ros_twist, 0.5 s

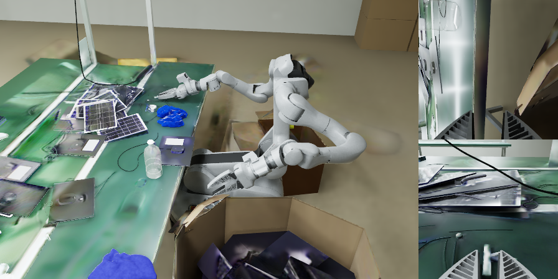R 685 -270 15, 94 -4 -35, -4 -100 0, 20. L 263 546 59, 85 16 -51, -51 -6 -86, 31. Camera 129 1623 1037, 11 -82 -56, -99 -14 0

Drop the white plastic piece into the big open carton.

right_twist: {linear: {x: 0.000, y: 0.000, z: 0.005}, angular: {x: 0.00, y: 0.01, z: 0.00}}
right_gripper: {position: 0.000}
left_twist: {linear: {x: 0.000, y: 0.000, z: 0.000}, angular: {x: 0.00, y: 0.00, z: 0.00}}
left_gripper: {position: 0.032}
